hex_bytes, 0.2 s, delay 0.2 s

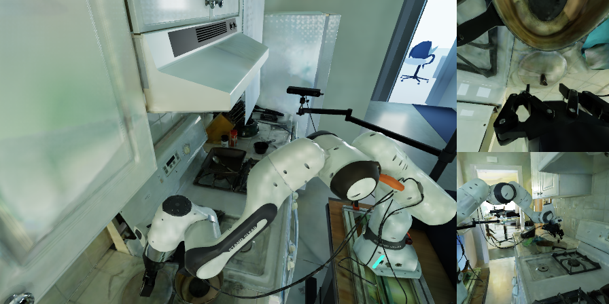R -256 724 389, -40 92 -4, 9 -1 -100, 78. Camera 803, 0 54 84, 100 0 0

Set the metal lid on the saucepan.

80080382E8008008001FB
